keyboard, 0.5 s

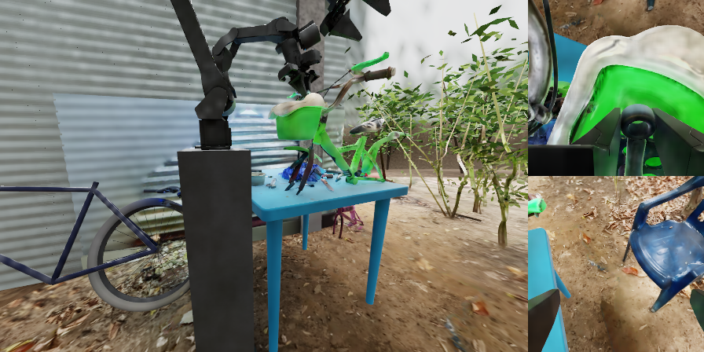R 233 -253 444, 75 65 6, 8 1 -100, 86. L 154 -167 677, 35 92 -19, -70 12 -71, 17. Camera 205, 0 19 98, 100 0 0

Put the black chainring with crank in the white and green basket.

L> a1 f23 j1 x17
